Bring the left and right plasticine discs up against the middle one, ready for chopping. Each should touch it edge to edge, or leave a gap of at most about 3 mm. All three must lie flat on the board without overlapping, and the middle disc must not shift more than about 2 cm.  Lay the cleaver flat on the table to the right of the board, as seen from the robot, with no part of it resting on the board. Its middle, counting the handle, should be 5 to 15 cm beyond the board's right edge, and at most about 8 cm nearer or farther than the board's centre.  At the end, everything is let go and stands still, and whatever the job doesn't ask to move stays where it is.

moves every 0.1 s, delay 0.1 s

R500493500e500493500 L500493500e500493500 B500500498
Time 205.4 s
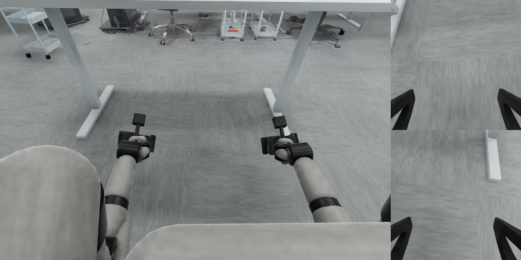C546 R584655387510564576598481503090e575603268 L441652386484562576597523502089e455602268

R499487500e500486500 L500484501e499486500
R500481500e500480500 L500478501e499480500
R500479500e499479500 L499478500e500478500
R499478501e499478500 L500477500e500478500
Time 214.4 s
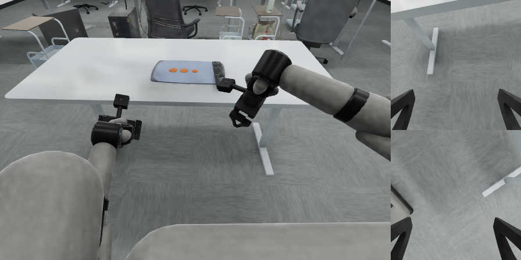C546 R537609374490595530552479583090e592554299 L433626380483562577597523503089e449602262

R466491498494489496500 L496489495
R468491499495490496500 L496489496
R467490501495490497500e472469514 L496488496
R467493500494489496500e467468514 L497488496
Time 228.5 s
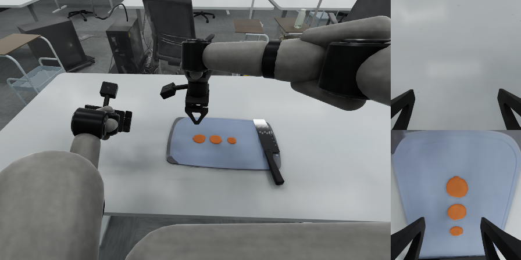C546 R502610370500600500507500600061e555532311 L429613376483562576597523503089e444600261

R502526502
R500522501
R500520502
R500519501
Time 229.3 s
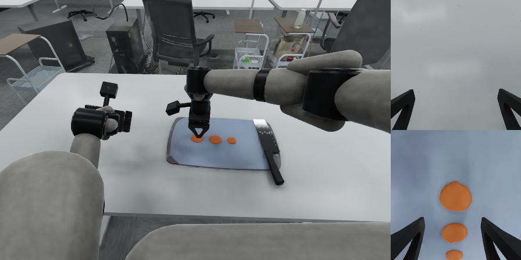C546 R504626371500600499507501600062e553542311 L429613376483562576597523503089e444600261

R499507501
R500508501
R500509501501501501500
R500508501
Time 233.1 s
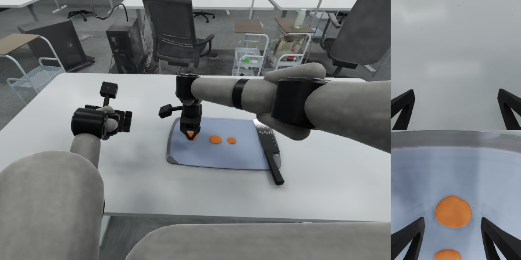C546 R497632374499600500508500600062e542546310 L429613376483562576597523503089e444600261

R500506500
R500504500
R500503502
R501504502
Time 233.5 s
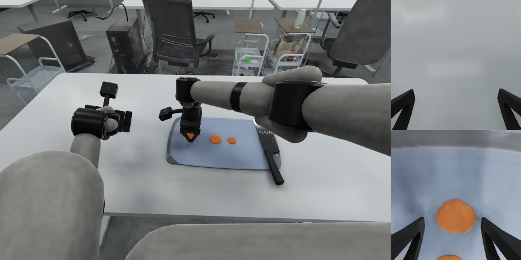C546 R497634374500600499507501600062e541547310 L429613376483562576597523503089e444600261

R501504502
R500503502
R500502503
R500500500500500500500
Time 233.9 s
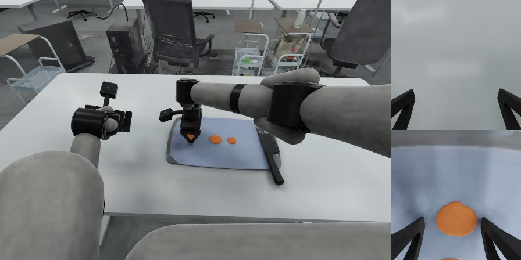C546 R497635374500600499507501600062e541547310 L429613376483562576597523503089e444600261

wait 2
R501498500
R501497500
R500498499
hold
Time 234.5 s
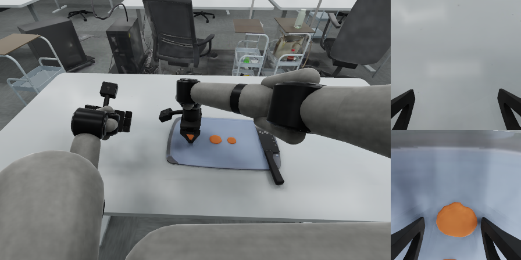C546 R496635373500600499507501600062e541547310 L429613376483562576597523503089e444600261

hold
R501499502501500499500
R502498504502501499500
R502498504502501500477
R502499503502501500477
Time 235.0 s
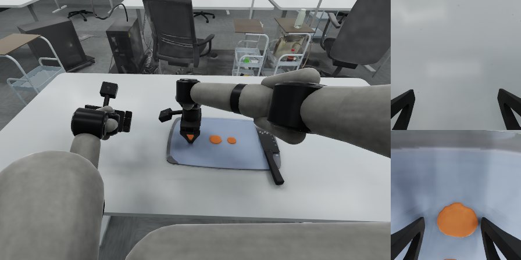C546 R496635373500600499507501600057e541547310 L429613376483562576597523503089e444600261

R501499502501500499488
hold
hold
R501499502
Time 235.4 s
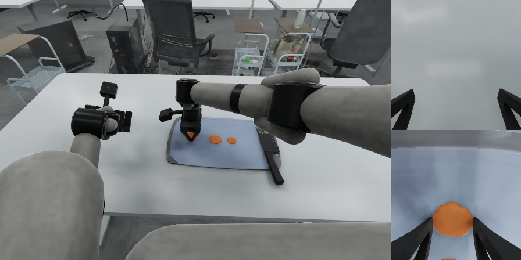C546 R496635374500600500507500600044e541547310 L429613376483562576597523503089e444600261

R502496502501500500506
R502492501
R509491499
R515492497
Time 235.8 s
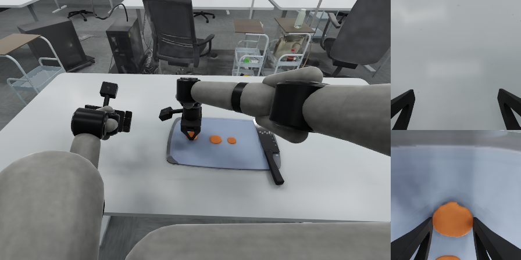C546 R497633374499600500507500600044e544547310 L429613376483562576597523503089e444600261

R519495498
R516497500
R510500500
R506503499
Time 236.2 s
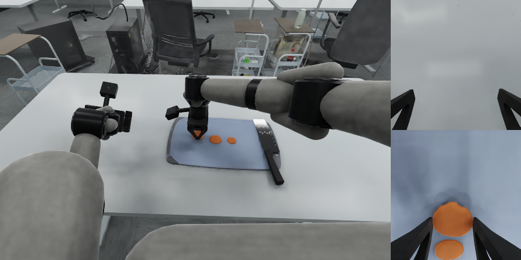C546 R503632373500600500508500600044e550546311 L429613376483562576597523503089e444600261

R505504498
R505505498
R505504498
R504504497
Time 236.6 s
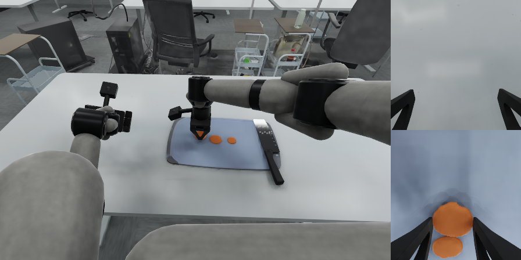C546 R505633373500600501508499600044e552546311 L429613376483562576597523503089e444600261

R504504496
R503503497
R501502498
R498502498
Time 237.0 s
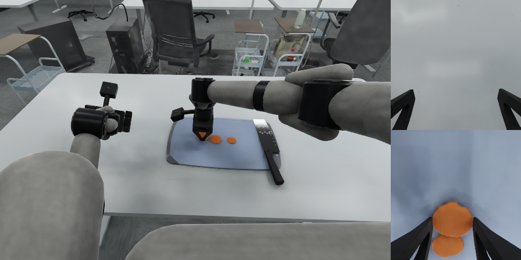C546 R507634373500600501508499600044e553546311 L429613376483562576597523503089e444600261

R498501498
R498501499
R498501499
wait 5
R500501499
R501502499499500501500
R503502499
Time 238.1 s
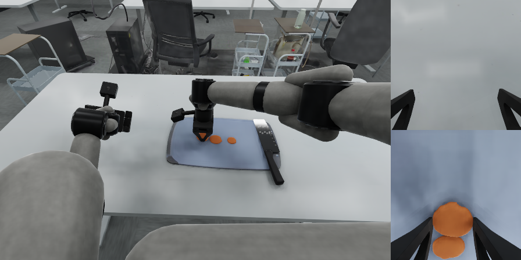C546 R507635373500600501508499600044e554547311 L429613376483562576597523503089e444600261

R503500499
R504499500
R502499500
hold
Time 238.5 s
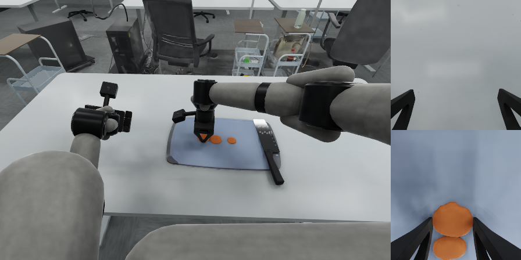C546 R508635372500600500508500600044e554547311 L429613376483562576597523503089e444600261

hold
hold
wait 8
R500499500500500500514
R500499500500500499513
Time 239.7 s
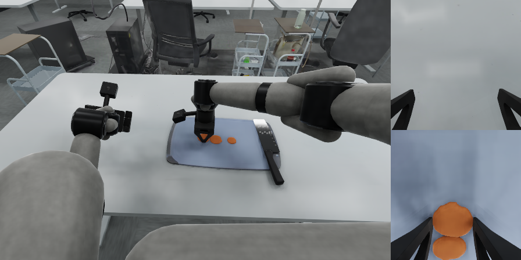C546 R508635372500600500508500600046e555547311 L429613376483562576597523503089e444600261

R500494500500500499509
R501490500
R512483498500500500495
R525477497500501499495
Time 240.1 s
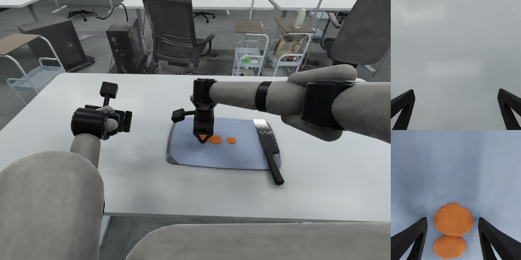C546 R507633372499600500506500600055e556546311 L429613376483562576597523503089e444600261

R540482498500502498500
R544489497
R535495496
R529499497
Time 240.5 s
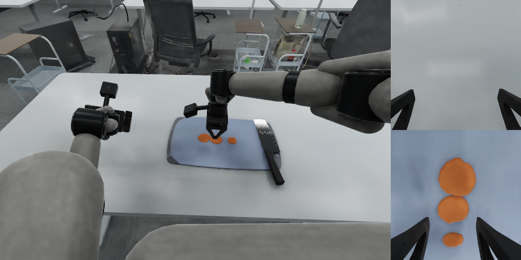C546 R520627370499600500508500600051e567541310 L429613376483562576597523503089e444600261

R522499498
R519499498
R519499499
R515499500
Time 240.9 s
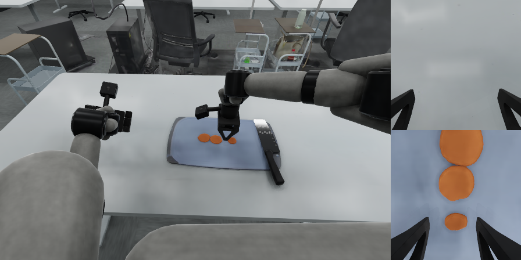C546 R528628369499600499508501600051e574539308 L429613376483562576597523503089e444600261

R510499500
R506501501
R505503501
R505506500
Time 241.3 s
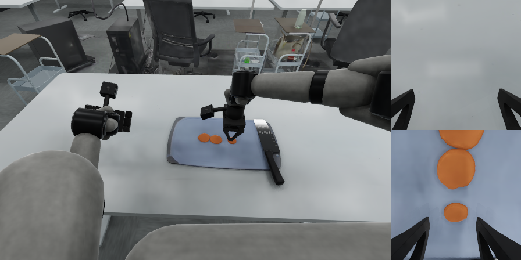C546 R531628369499600499508501600051e577539307 L429613376483562576597523503089e444600261

R507507500
R508508499
R506505500
R504502501
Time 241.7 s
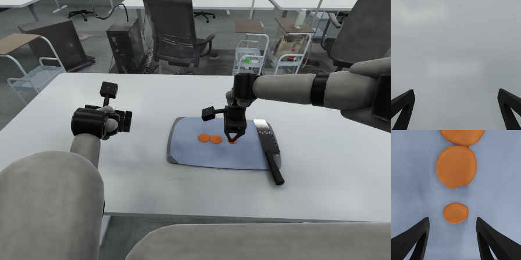C546 R533629368499600500508501600051e578540307 L429613376483562576597523503089e444600261

R502501501
R502501501
R502501501
R502501501
R502500501
R502500501
hold
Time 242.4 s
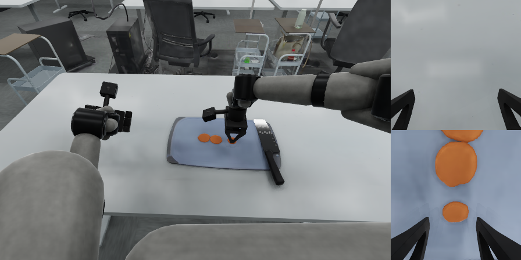C546 R533630369500600500508500600051e578540307 L429613376483562576597523503089e444600261

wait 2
R502504501
R503509502
R502510501
R498508500
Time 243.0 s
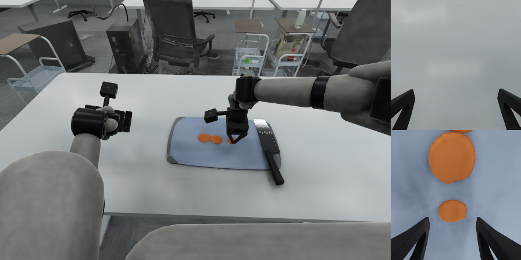C546 R535632369500600500508500600051e578541307 L429613376483562576597523503089e444600261

R496504501
R497502501
R498500501
R498499501
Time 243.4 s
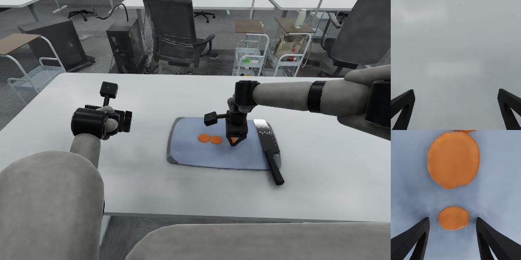C546 R535635369500600500508500600051e577543307 L429613376483562576597523503089e444600261

R498498501501500500476
R498498501501500500476
R498498500500500500488
R499498500
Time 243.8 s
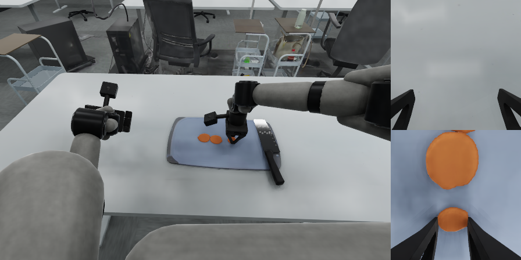C546 R535635369500600500508500600032e577543307 L429613376483562576597523503089e444600261

R499498500
hold
R499497500500500500506
R498495500
R496497501
R494499500
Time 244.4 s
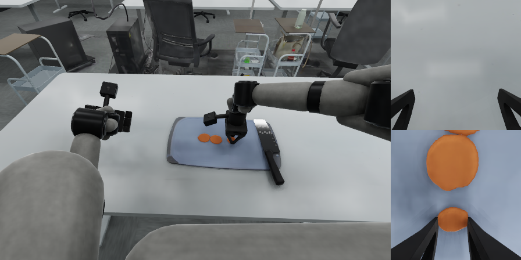C546 R534635369500600500507500600032e577543307 L429613376483562576597523503089e444600261

R494499501
R496499501
R498499502
hold
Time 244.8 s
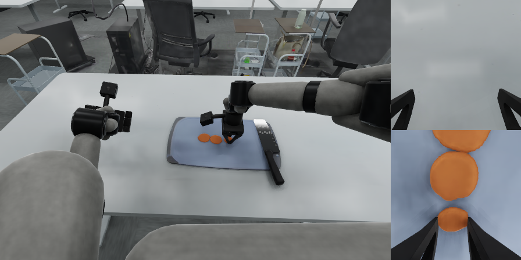C546 R531635369500600501506499600032e575543307 L429613376483562576597523503089e444600261

hold
R503499500
R503499500
R502499500
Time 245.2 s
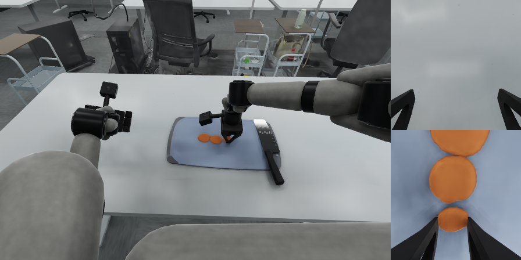C546 R531635370500600501507499600032e575543307 L429613376483562576597523503089e444600261

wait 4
R499501500500501501500
R498502500
R498502500
R497501500
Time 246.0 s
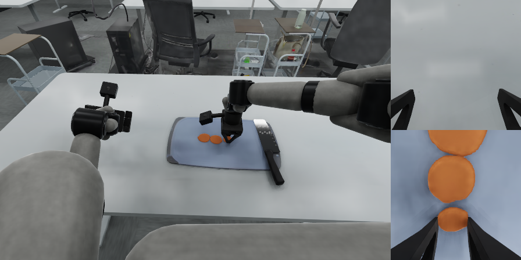C546 R531635370500600500508500600032e575543308 L429613376483562576597523503089e444600261

R495500500
R496500500
R498500500
hold
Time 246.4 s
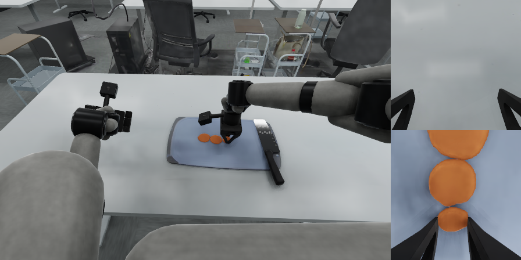C546 R530635369500600500508500600032e574544308 L429613376483562576597523503089e444600261

hold
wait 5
R500499501499500500514
R500499501499499500514
R499494500500499500509
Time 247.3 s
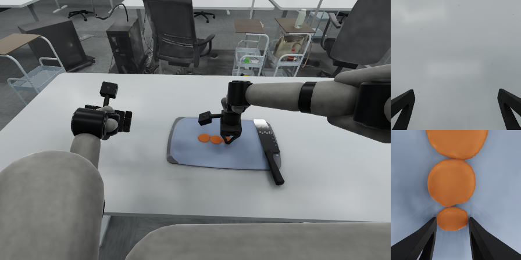C546 R530635370500600500509500600040e574544308 L429613376483562576597523503089e444600261

R499490499
R501486497499499500511
R507483495499500500511
R510484492500492499507
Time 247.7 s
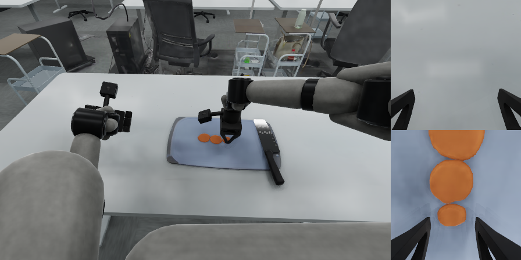C546 R530632370499600501508499600051e575542307 L429613376483562576597523503089e444600261

R513487491500484498500
R514489490500480498500
R515488492501480498500
R516490490501480498500
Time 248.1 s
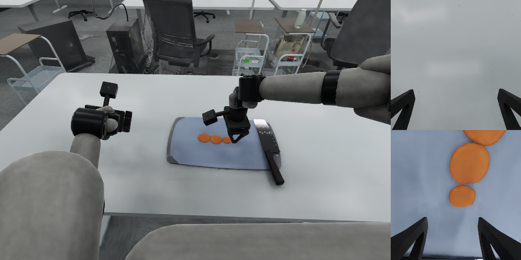C546 R534627367500600502487498599055e581536305 L429613376483562576597523503089e444600261

R516492489501480497500
R517493489501480497500
R516493489501480497500
R517494489501480497500
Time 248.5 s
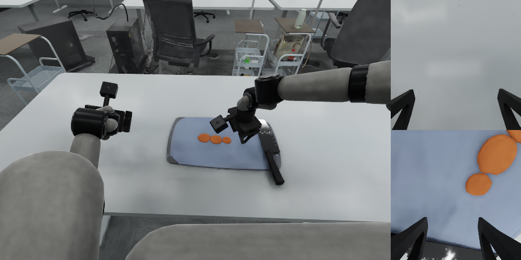C546 R539625363501600505460496592055e587530301 L429613376483562576597523503089e444600261

R517496489501480498500
R517496489501480498500
R517496489502480498500
R516495489502480498500
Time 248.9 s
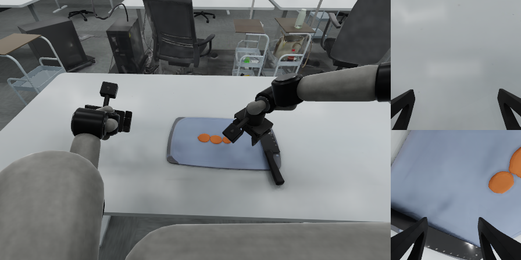C546 R546623359502600508433495574055e593525296 L429613376483562576597523503089e444600261

R516496489501480498500
R515496490501480497500
R515497489502480497500
R515497489502480498500
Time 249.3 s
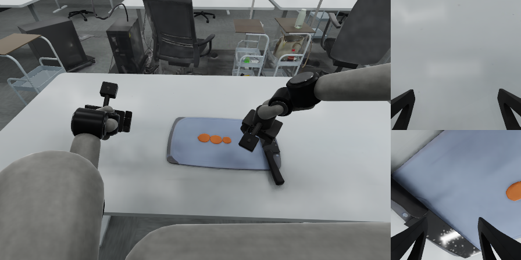C546 R551622356502599511417496556055e595521292 L429613376483562576597523503089e444600261

R516498488501480498500
R516498489501480498500
R516499490501482498500e508496491
R512499493501488498500e507498493
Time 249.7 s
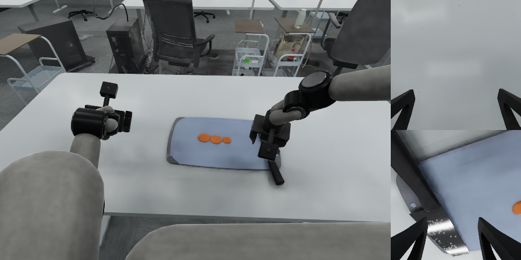C546 R556622352501599514405497530055e598519289 L429613376483562576597523503089e444600261

R509499494501491499500
R504501492500489500500
R505501491499489499500
R508502492499491499500
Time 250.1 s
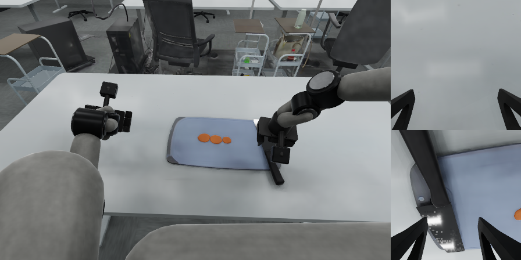C546 R559622351500599516401497516055e599518288 L429613376483562576597523503089e444600261

R507502494500494499500
R507501494500491498500
R508502493500485498500
R506501494500487498500
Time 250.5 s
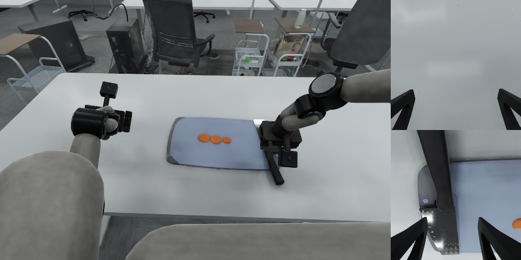C546 R561622349498599517400498503055e600518287 L429613376483562576597523503089e444600261

R505500497500495499500
R504500498
R504500498
R504500498
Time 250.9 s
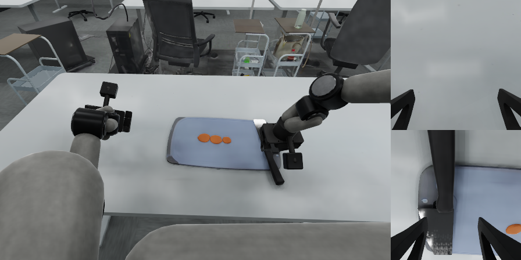C546 R561623349497598517400498496055e600518287 L429613376483562576597523503089e444600261

R504500498
R503500498
R502499499
hold
